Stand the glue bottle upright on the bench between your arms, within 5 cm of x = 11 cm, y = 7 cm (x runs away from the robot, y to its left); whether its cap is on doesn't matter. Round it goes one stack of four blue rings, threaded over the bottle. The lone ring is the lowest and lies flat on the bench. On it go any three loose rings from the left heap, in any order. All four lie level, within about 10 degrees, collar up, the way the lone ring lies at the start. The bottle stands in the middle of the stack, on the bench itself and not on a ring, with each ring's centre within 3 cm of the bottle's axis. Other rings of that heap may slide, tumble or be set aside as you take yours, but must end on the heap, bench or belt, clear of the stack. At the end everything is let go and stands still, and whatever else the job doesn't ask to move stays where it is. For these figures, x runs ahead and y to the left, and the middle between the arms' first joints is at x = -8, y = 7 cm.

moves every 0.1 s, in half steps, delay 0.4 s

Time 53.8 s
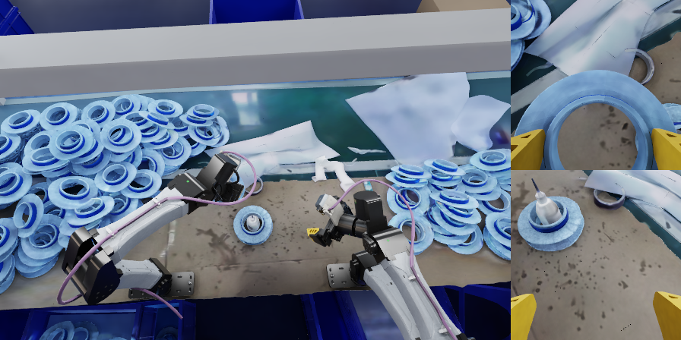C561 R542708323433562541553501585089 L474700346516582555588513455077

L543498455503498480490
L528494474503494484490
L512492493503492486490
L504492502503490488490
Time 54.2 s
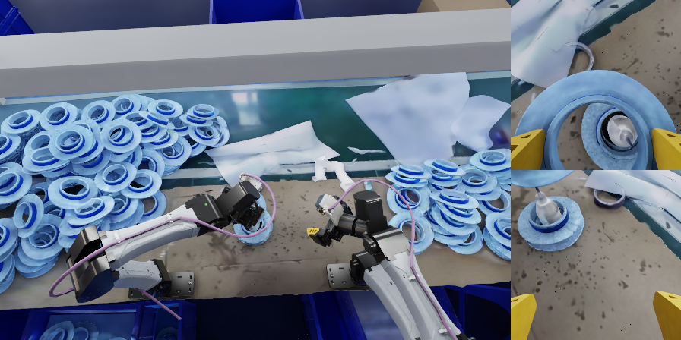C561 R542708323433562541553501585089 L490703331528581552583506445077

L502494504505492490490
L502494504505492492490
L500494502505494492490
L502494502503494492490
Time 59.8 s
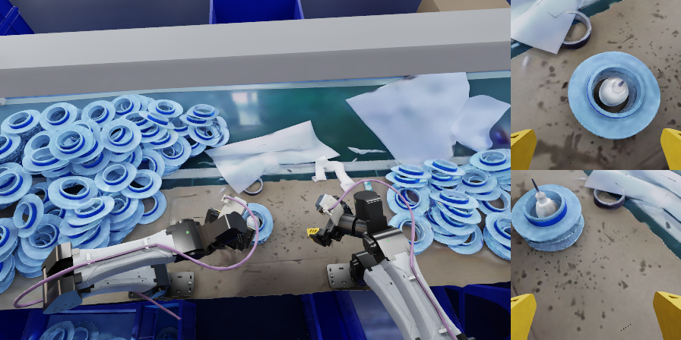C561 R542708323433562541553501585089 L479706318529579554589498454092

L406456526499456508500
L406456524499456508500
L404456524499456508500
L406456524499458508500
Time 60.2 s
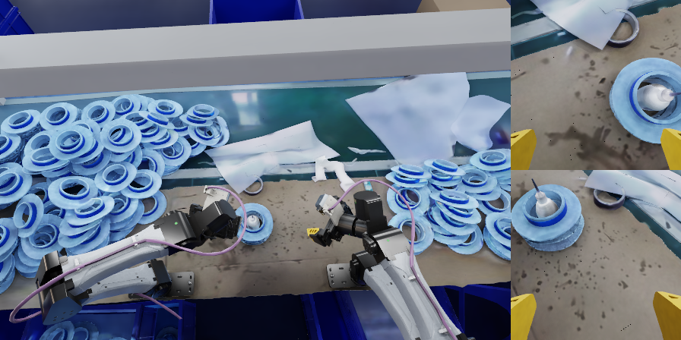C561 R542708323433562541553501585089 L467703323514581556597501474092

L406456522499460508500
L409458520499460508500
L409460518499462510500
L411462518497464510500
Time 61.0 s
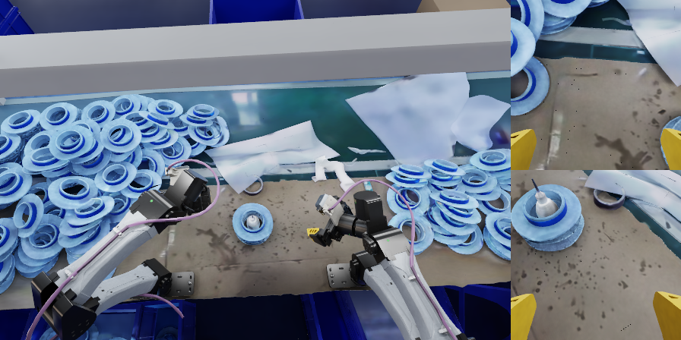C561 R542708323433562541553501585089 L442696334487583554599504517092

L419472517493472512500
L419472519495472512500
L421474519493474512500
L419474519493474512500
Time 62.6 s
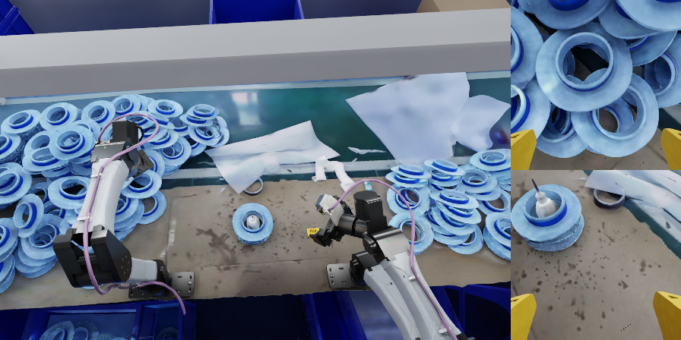C561 R542708323433562541553501585089 L393692353453585524569518570092

L469474514503490510500
L473474510503492508500
L475474508501492508500
L471474510501492508500
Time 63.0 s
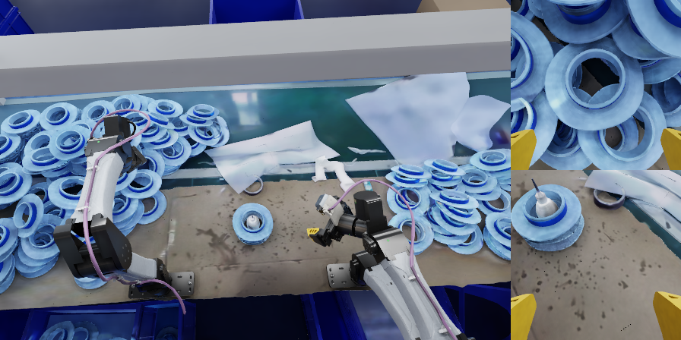C561 R542708323433562541553501585089 L387692355451585521564519574092

L471476510501492508500
L474478506501492508500
L476478506501492508500
L482476505501494508500
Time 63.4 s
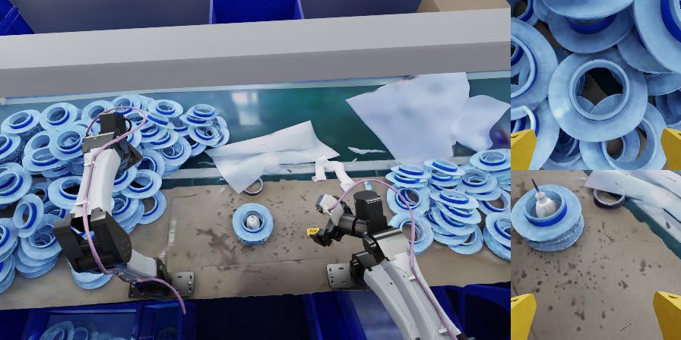C561 R542708323433562541553501585089 L384692357450584520562519576092

L486476503501494508500
L488476503501496508500
L488476501501496508500
L488476501501496508500
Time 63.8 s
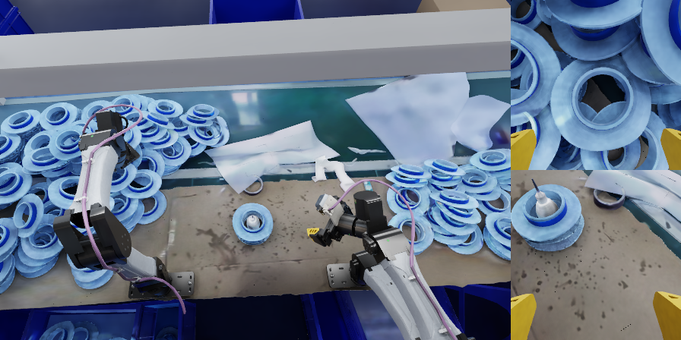C561 R542708323433562541553501585089 L382692358450584518560519578092

L490482499499496508500
L494490496498496504500
L499500492
L503504492
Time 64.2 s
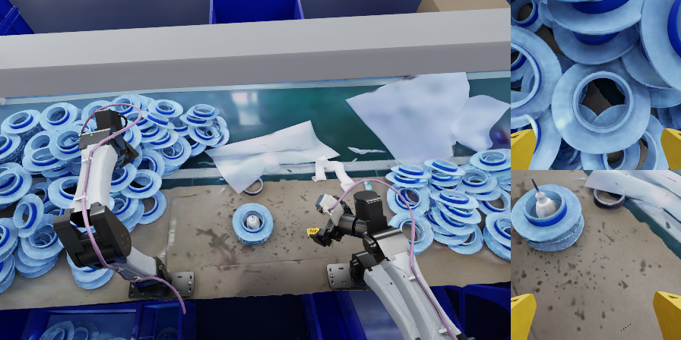C561 R542708323433562541553501585089 L381691359448583519559519578092

L503504492
L502502494
L502502496
hold
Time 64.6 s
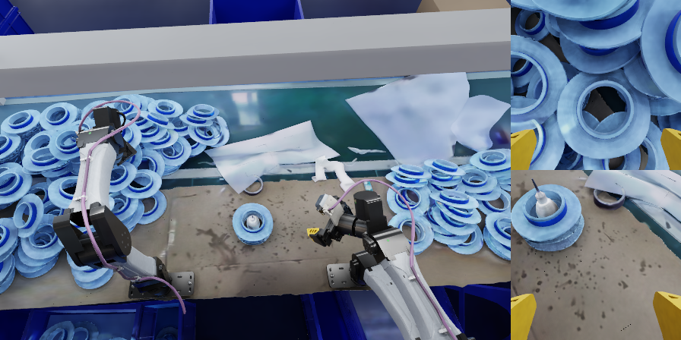C561 R542708323433562541553501585089 L380689359445582519558520579092

hold
hold
hold
L502520502
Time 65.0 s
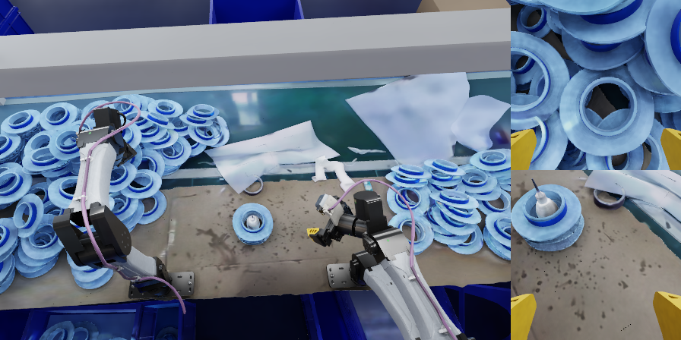C561 R542708323433562541553501585089 L380689358446582517558522579092

L500538502502500498500
L500564504
L500582506504502496500
L499574510508502499500
L497560516512502499500
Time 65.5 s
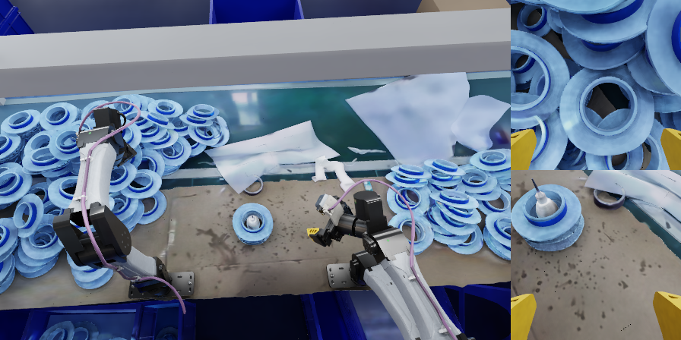C561 R542708323433562541553501585089 L380690358446582517558522579092

L495548522512502499500
L492544524512502499500
L484536527510502499500
L480530529506504496500
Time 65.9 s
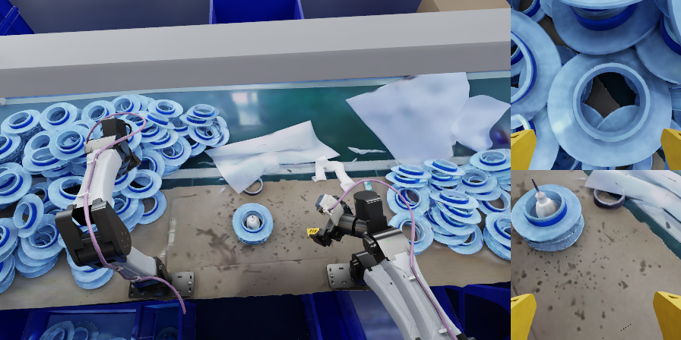C561 R542708323433562541553501585089 L380700356446583514557524578092

L476522531506504496500
L474512532506506498500
L482508531508508499500
L488508527510508501500
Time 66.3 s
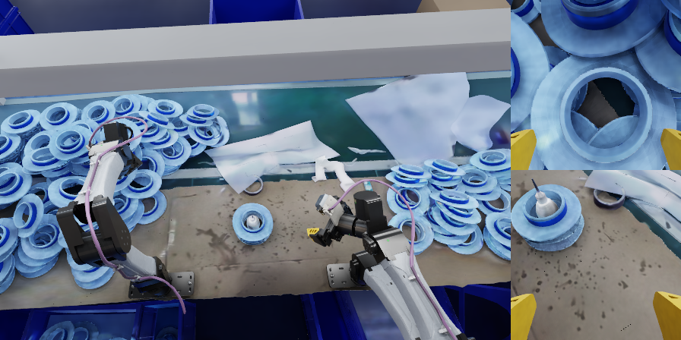C561 R542708323433562541553501585089 L378705358446583516556522580092

L495508522508508501500
L499508520506508500500
L501510516504508498500
L501510514504508498500
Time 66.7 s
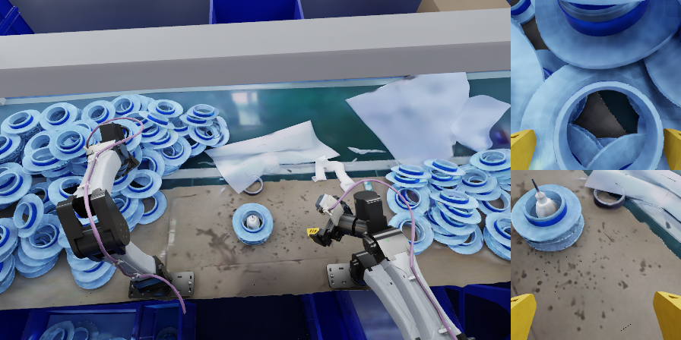C561 R542708323433562541553501585089 L375708359447583514555522581092

L501508512504508498476
L501508512504508498476
L501508508502506498487
L502510504502504500491
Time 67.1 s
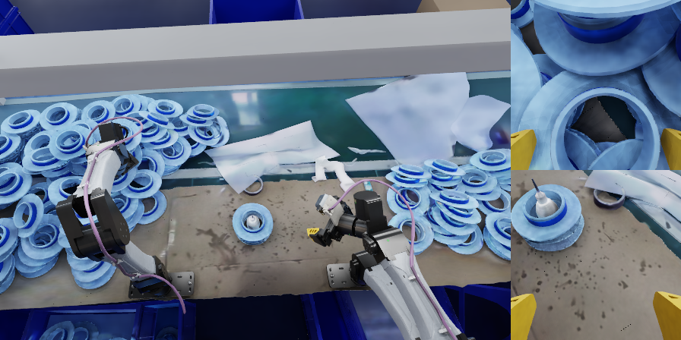C561 R542708323433562541553501585089 L374708360446583516555521581092

L502510500500502500491
L502508498500500498491
L516500493
L531492488
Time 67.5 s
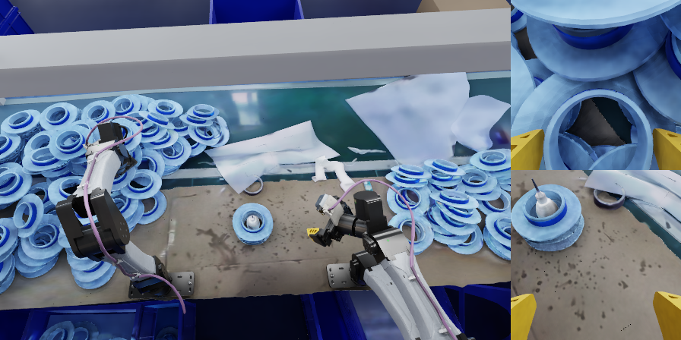C561 R542708323433562541553501585089 L374708362447583519557519580078

L545484481
L558476474
L568462468
L571450462
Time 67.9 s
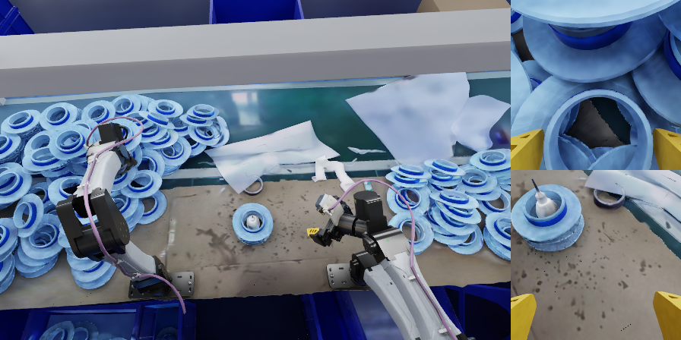C561 R542708323433562541553501585089 L374708362447582519558519579078

L561434456
L553422451498494502490
L545418457500492504490
L537416462502492504490
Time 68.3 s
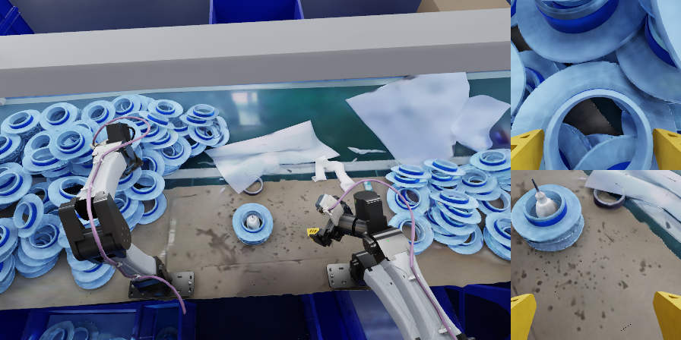C561 R542708323433562541553501585089 L381707361448583521560518578078

L520432469502492506490
L508448472502492506490
L502458476502492506490
L501460482502492506490
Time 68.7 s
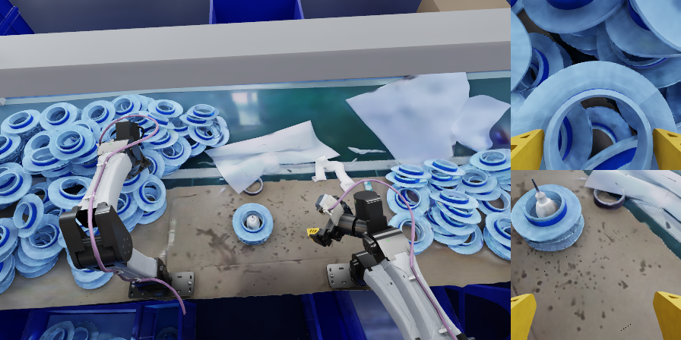C561 R542708323433562541553501585089 L389701358450584520561518577078

L501458484504494506490
L499458486503494508490
L499464488504496506490
L499476490
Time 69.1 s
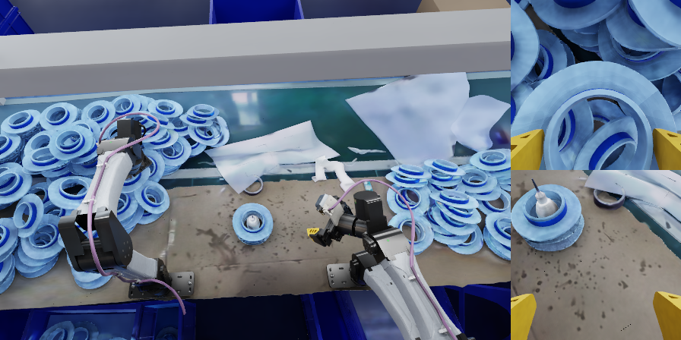C561 R542708323433562541553501585089 L391698356450585519560518578078

L501490492
hold
hold
hold
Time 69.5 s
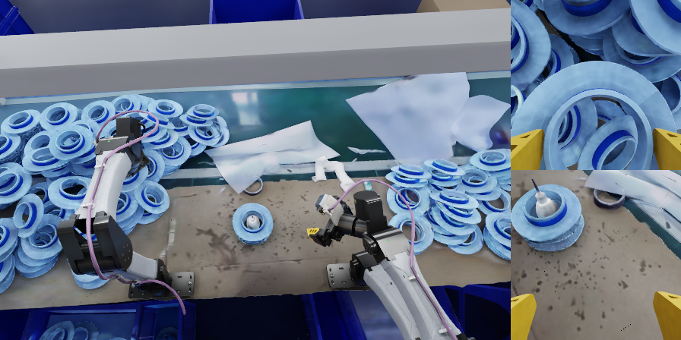C561 R542708323433562541553501585089 L391694355448583520558518579078

L500502504
L500502504
L500502504
hold
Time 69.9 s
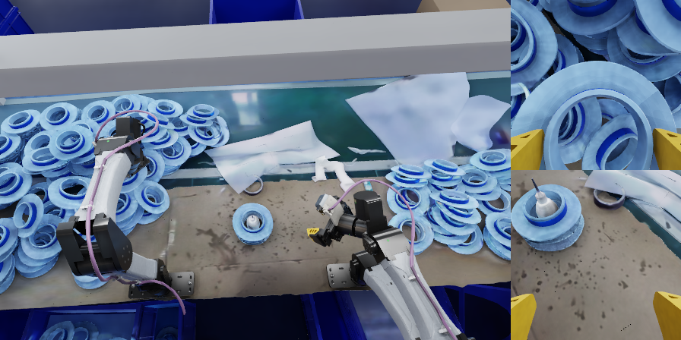C561 R542708323433562541553501585089 L391693354447583518557519580078

hold
L508502505500504500490
L525506512502510498490
L557508524502522498490
L592514532504536496490
L624518536506550494490
L650524534509560491490
L673530525509568489490
L693532514509576487490
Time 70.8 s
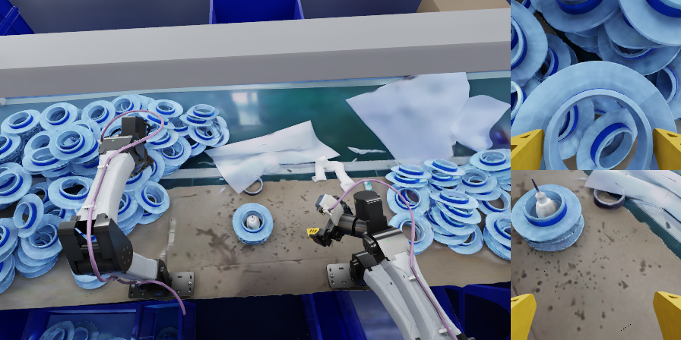C561 R542708323433562541553501585089 L397693356448583522563519576078

L707532497509582485490
L714530478509584483490
L713526456509586483490
L707524435507586480490
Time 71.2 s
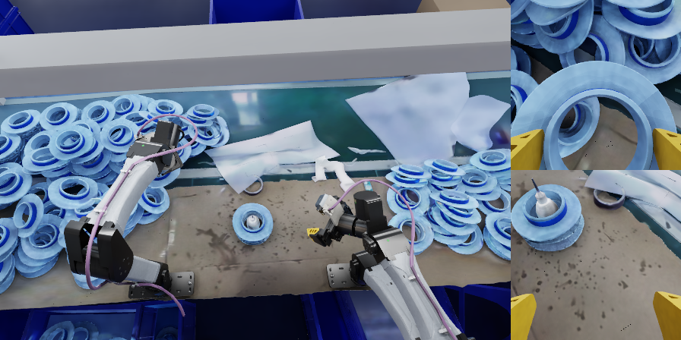C561 R542708323433562541553501585089 L421695360460583539584516552078

L694524418507584480490
L674522407505580480490
L653518402505574482490
L630514404503566482490
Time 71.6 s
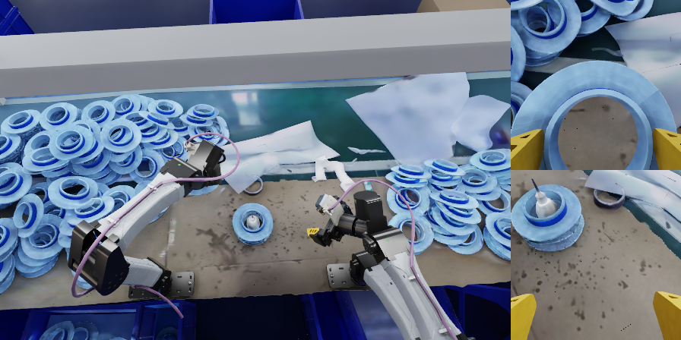C561 R542708323433562541553501585089 L455699354486583554599510510078

L606512413503556484490
L581510429503544484490
L555508453501532486490
L533506478501520490490
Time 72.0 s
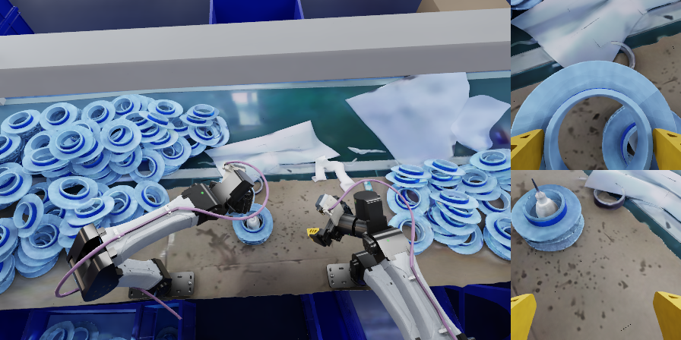C561 R542708323433562541553501585089 L481702337514583555595504469078

L521504491501512490490
L516506495501510492490
L516506493501510492490
L516508493500510494490
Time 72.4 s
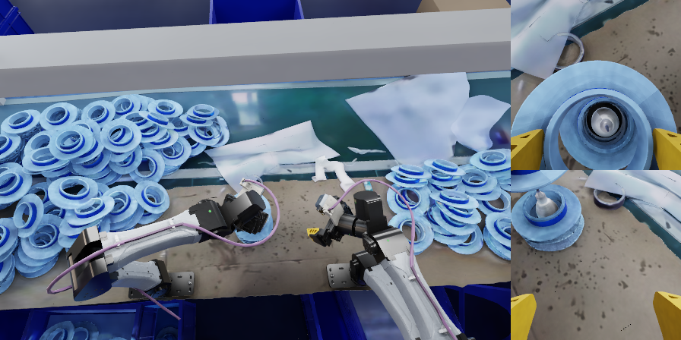C561 R542708323433562541553501585089 L491703327528582551587501451078

L514508493500510494490
L512506495500508494490
L510500499500504494490
L508496501
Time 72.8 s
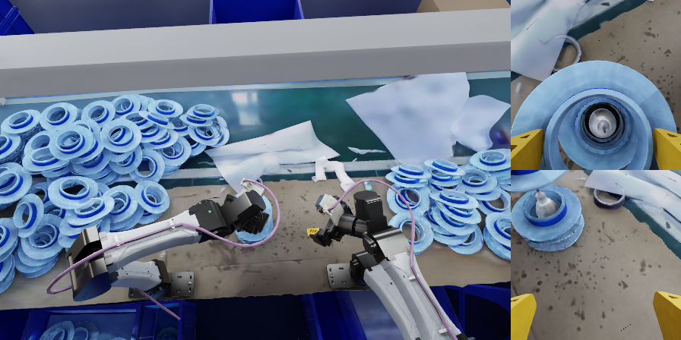C561 R542708323433562541553501585089 L492703327529581551586501450078

L504496500
L500500500
hold
hold
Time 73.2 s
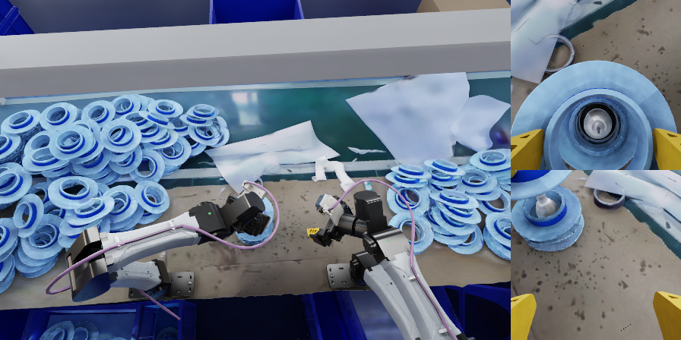C561 R542708323433562541553501585089 L493704326533580550585499447078

hold
L496520500
L496536498498500502490
L496548498
L500544500
L504538504
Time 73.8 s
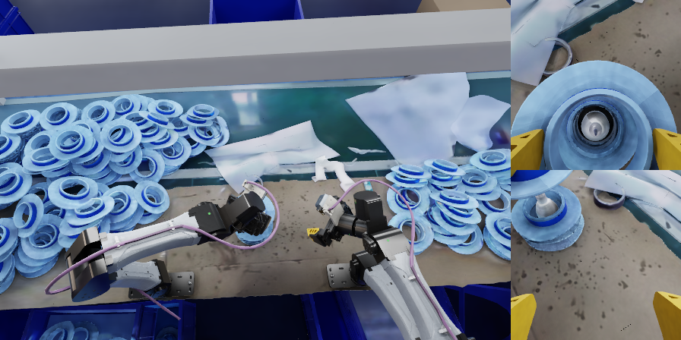C561 R542708323433562541553501585089 L494703326534580550585498447078

L508528505
L508526507
L506528506
L504534504
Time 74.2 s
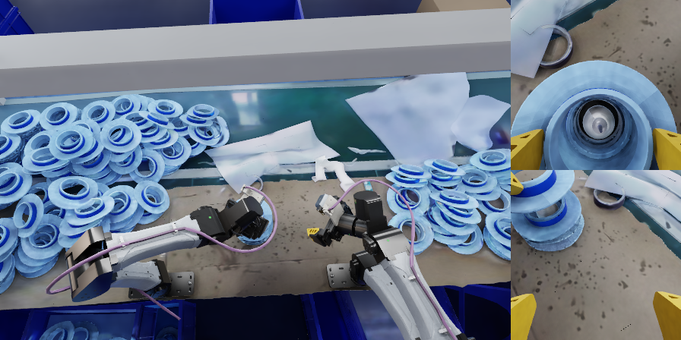C561 R542708323433562541553501585089 L492710325533581549584498446078

L502530504498500506490
L502528504498500506490
L502530504
L500534502
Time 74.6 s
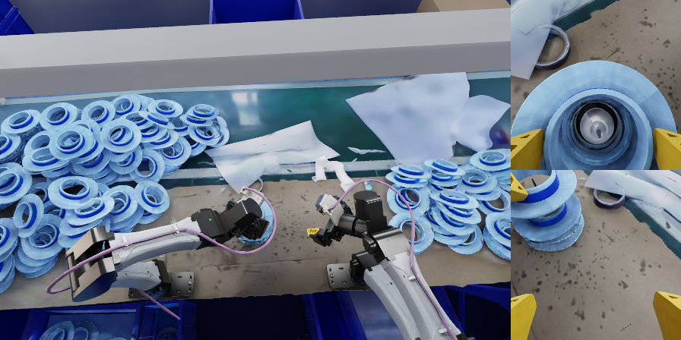C561 R542708323433562541553501585089 L493712325535579550584497446078

L500532502498500506490
L500526502
L502518504
L500518502
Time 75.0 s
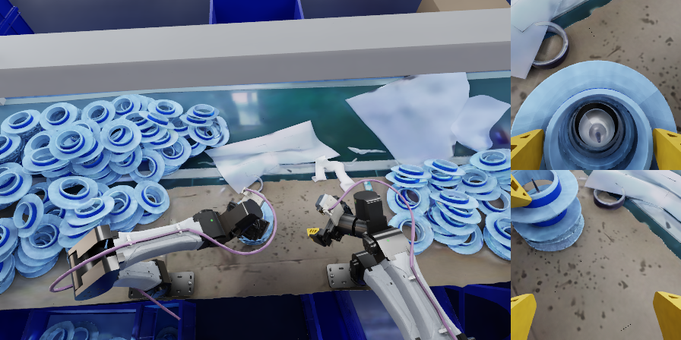C561 R542708323433562541553501585089 L493714325535580550584497446078

L500518502498498506490
L498520502496498506516
L498516502498498504516
L500506502498498502512
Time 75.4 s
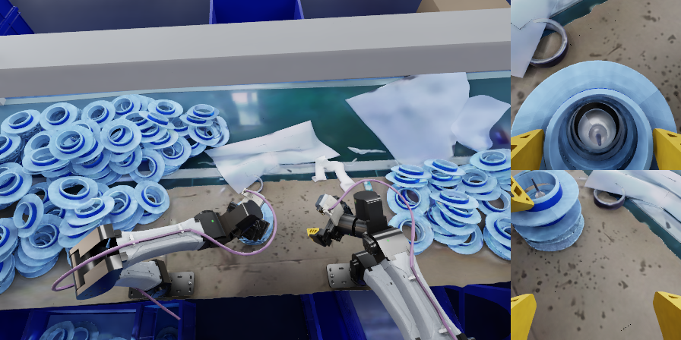C561 R542708323433562541553501585089 L493715325535579550584497446078

hold
hold
hold
hold
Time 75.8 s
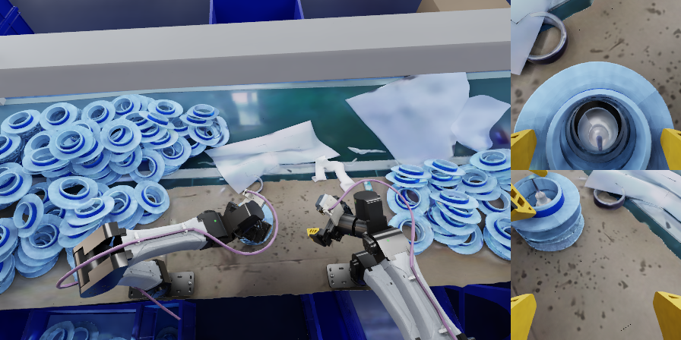C561 R542708323433562541553501585089 L493717325533581549584498446092

hold
hold
hold
hold
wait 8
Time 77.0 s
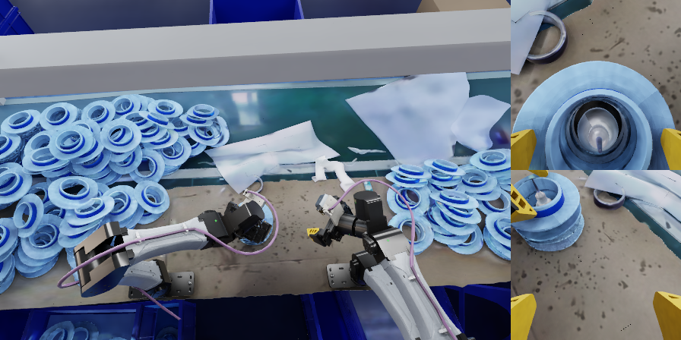C561 R542708323433562541553501585089 L493718325533581549584498446092

L493490492
L487478485
L480460475
L476442466
L474430462
